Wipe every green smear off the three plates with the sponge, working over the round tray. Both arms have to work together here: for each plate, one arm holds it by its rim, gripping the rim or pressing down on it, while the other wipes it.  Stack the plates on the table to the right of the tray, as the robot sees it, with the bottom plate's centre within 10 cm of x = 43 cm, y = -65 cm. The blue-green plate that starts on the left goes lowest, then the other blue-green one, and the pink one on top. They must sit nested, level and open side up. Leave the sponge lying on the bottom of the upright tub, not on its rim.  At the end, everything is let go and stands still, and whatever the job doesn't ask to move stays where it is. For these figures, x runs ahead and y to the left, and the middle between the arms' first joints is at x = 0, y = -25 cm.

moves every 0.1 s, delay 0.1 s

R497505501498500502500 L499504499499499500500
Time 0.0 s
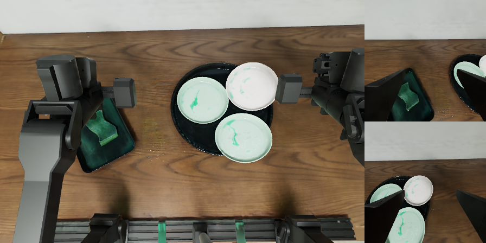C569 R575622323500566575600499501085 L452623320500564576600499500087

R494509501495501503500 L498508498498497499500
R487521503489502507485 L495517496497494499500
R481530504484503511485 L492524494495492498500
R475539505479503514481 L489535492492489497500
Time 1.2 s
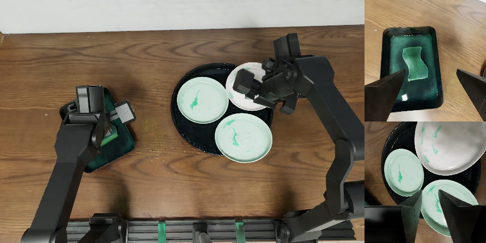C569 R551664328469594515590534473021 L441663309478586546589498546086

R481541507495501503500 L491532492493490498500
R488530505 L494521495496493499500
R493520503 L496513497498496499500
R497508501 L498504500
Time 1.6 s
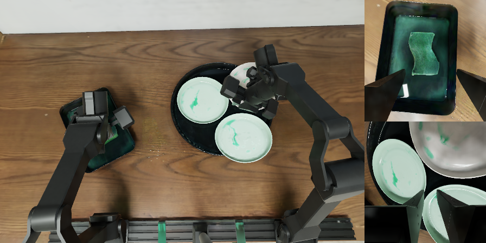C569 R544678330466593510588535470020 L438675306475590535582500557086

R498503500
hold
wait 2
R498503502 L499505501
R495506504 L498511501499500500500
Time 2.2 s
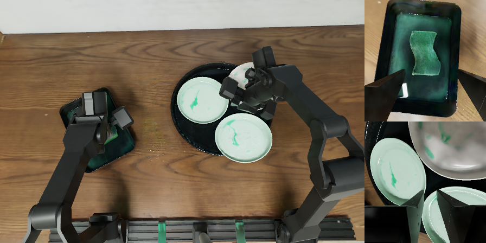C569 R544680331466593510588536470020 L437676306475590535581500558086

R491514506501500501500 L496523501
R489519508 L494530502499500501500
R491519506 L493530505
R493515504 L494525507
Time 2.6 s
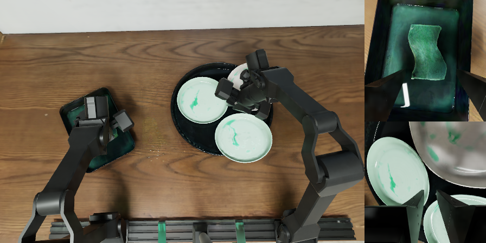C569 R541686333465593511588537470020 L435685307475591534581501558086

R495512502 L495518507
R496509502 L496514505
R498505501500501500480 L498507502499500500460
R499503500500501500480 L499504500499500500460
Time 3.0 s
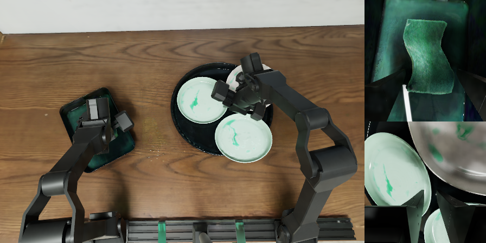C569 R539690334465593511588537470013 L433692309474591534581501558079

R500502500500500500494 L500501500500500500460
L500500501500500500460
L500500500500500500460
L500500500500500500460
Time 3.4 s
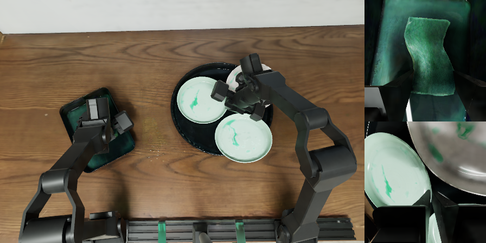C569 R539690334465593511588537469001 L433692309474591533581501558054

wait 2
L500495500
L500489500
L500475500
L500464500
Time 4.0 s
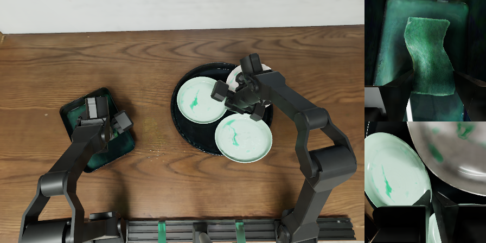C569 R539690334465593511588537469001 L433689309474591533581502558054

L508460502501504500490
L516462504501508500490
L533477509500516500490
L546491513500522500490
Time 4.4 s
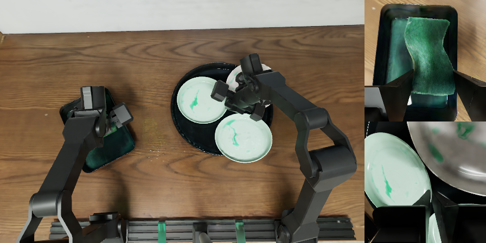C569 R539690334465593511588537469001 L438675310477591535586501552054

L556500516500526500490
L560500517500528500490
L561500517500529500490
L561500517501530500490
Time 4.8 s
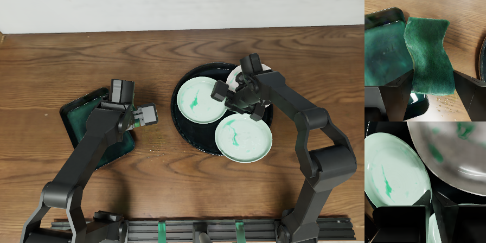C569 R539690334465593511588537469001 L460674316491591541598501518054

L561501516501529500490
L561501516501529500490
L560501516500528501490
L559501517500528501490
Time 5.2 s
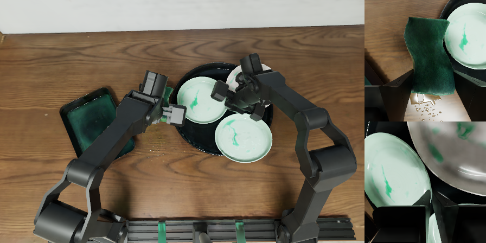C569 R539690334465593511588537469001 L483675323508591541597501477054

L554504515501519500490
L548508513501511500490
L541511511500504499490
L537511511
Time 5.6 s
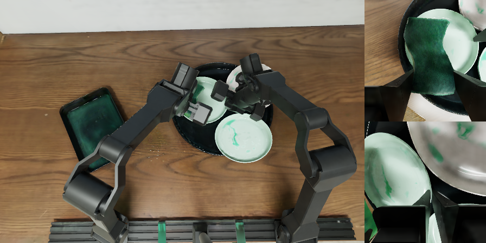C569 R539690334465593511588537469001 L504678329518591538589501454054

L525508508
L516505505
L507502503
L502501502
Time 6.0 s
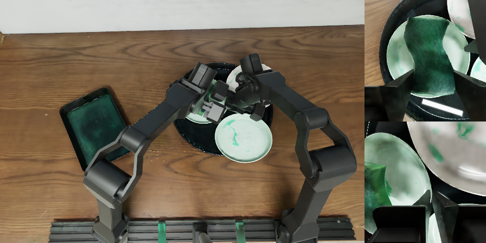C569 R539690334465593511588537469001 L513681331519591537589501454054

hold
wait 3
L499504499
L497509498
L497517498
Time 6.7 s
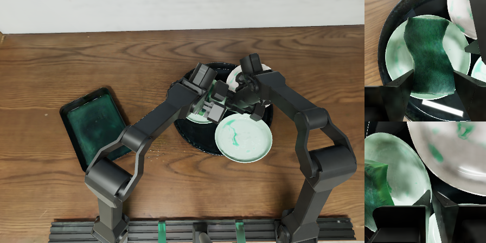C569 R539690334465593511588537469001 L513683331519591537589501454054

L498522499
L499521499
L500518499
L499511497500502500490
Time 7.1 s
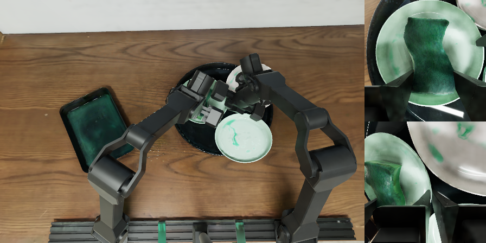C569 R538690334465593511588537469001 L513690331518591538589501454054

L496507494500504500490
L493504501500506501490
L491503509499507501490
L494502518500508501490
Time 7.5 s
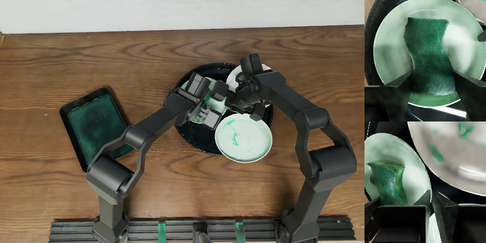C569 R538690334465593511588537470001 L512691331522590537586501449054

L497503521500508501490
L506503514500509501490
L513503505499509501490
L506503497499511501490
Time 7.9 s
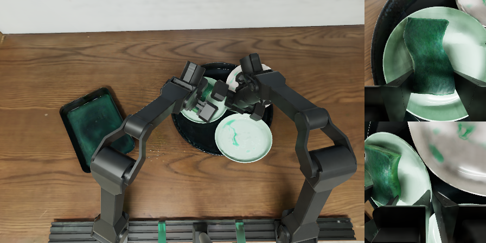C569 R538690334465593511588537470001 L511691338525590535580502440054

L496503493499512501490
L491504486499512501490
L490504481500512501490
L494504479499513501490
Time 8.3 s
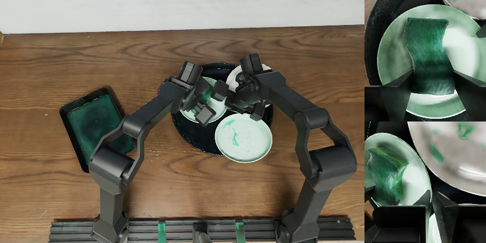C569 R538690334465593511588537470001 L511691335530590531569502428054

L498504479499514501490
L498504491499514501490
L496504502499514501490
L494502511500514501490
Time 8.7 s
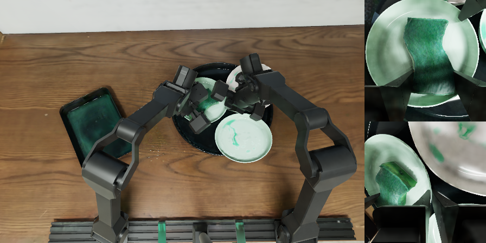C569 R538690334465593511588537470001 L510691330536590525554502416053

L492503513500514501490
L494502518500514501490
L495502520500514502490
L503502519500514502490
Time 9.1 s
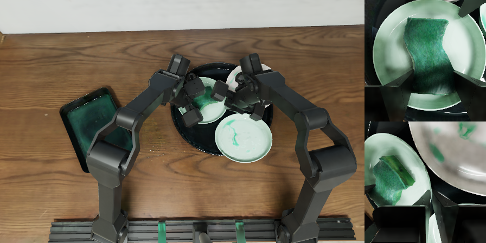C569 R538690334465593511588537470001 L508691336540590517536502407053

L510502519500514501490
L512503506499513501490
L511503493499513501490
L504503484500513501490
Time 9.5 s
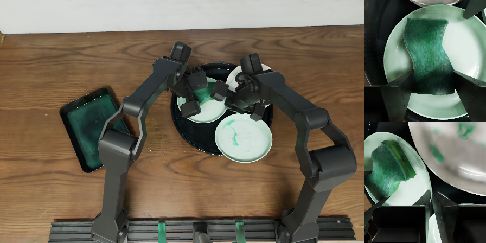C569 R538690334465593511588537470001 L510691342541591511519503402053

L499504481499514501490
L497505480499513501490
L498504481499512501490
L496504487499511501490
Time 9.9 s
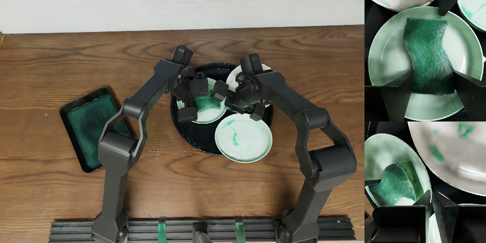C569 R538690334465593511588537470001 L511691336542591504501503400053

L493504495499510501490
L490503505499509501490
L487502514499508501490
L489502518500508501490
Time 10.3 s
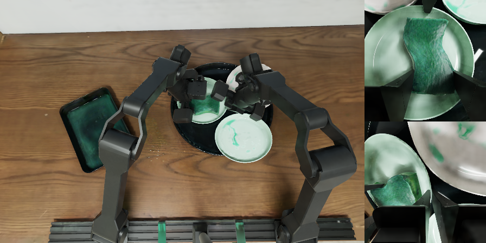C569 R538690334465593511588537470001 L509691335543590496487502401053

L491502519500507501490
L501502516500506501490
L509502514500506500490
L507493506500500500490
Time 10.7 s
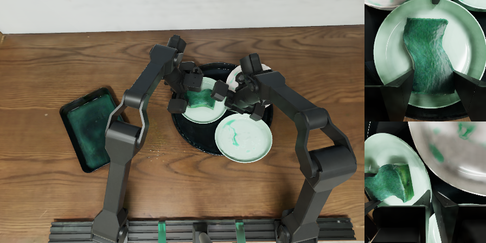C569 R538690334465593511588537470001 L507691342542591492478502402053

L502484499499493501490
L494472493499486500490
L490462490500481499490
L472467483500475499490
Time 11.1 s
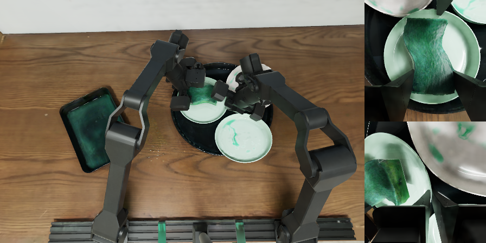C569 R538690334465593511588537469001 L507684341542591496489501401053

L456475478499471500490
L452483477499472500490
L457484479500475500490
L471489485500483499490
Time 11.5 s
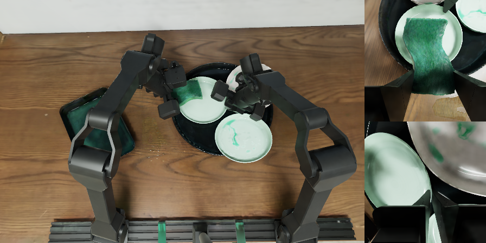C569 R538690334465593511588537469001 L492673333540591512527501404053

L482493491499489499490
L492497496500496500490
L498499498
hold
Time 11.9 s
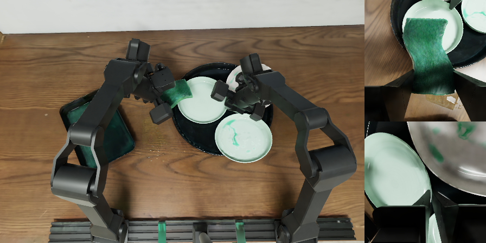C569 R538690334465593511588537469001 L485670330538591517539501408053

hold
hold
R500494499
R500488500
R500471501
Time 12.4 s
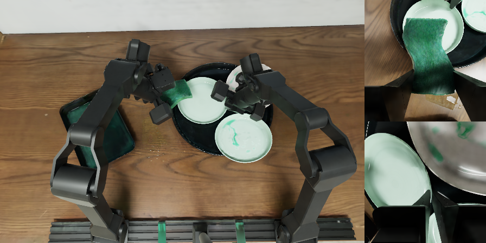C569 R539690333465593510588536469001 L485670330538591517539501408053

R500458501
R506455499
R512459498501501500500
R533476496501503500500
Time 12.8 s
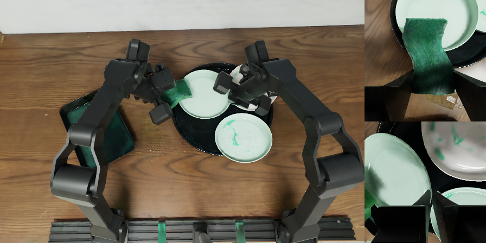C569 R540675333465593510588536469001 L485670330538591518539501408053

R549490495500504500500
R565498493500504499499
R571499492500505499499
R575499491501505500499
